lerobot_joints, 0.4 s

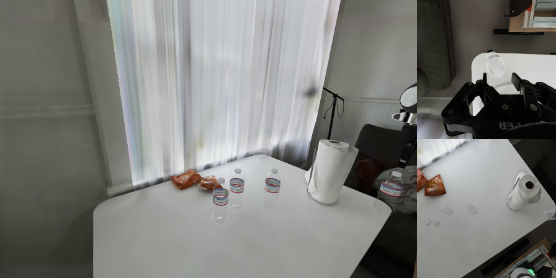R joints -17 -20 -43 -141 -16 126 -48, 214 -394 238, 0 0 -100, 0 100 0, 57. Camera 172 626 533, 77 -56 -30, -58 -81 1
{"j1.pos": -17.3, "j2.pos": -19.9, "j3.pos": -43.0, "j4.pos": -140.6, "j5.pos": -15.8, "j6.pos": 126.0, "j7.pos": -48.4, "grip.pos": 65}

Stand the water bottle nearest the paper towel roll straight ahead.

{"j1.pos": -16.7, "j2.pos": -17.5, "j3.pos": -43.6, "j4.pos": -142.9, "j5.pos": -14.7, "j6.pos": 130.4, "j7.pos": -48.6, "grip.pos": 66}
